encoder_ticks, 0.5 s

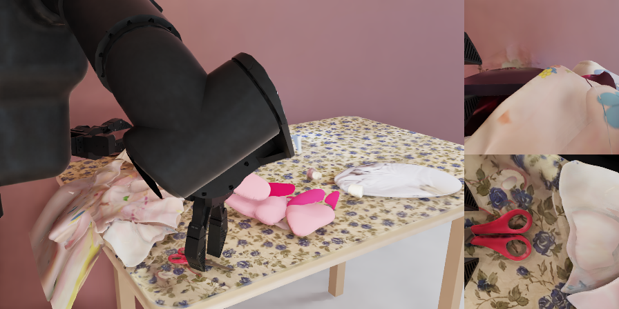R joints 34 -65 15 -150 44 39 79, 181 -236 16, -3 7 -100, 94 34 0, 49. L joints 45 22 -19 -132 -81 48 9, 338 299 108, 93 35 -8, -8 -3 -100, 31. Camera -278 -807 455, 64 70 -32, 74 -68 0
2438,1308,2224,336,2554,2495,2950,49,2555,2297,1826,543,1124,2598,2148,31

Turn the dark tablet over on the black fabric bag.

2442,1320,2218,339,2563,2484,2959,49,2622,2284,1801,524,1107,2606,2201,32
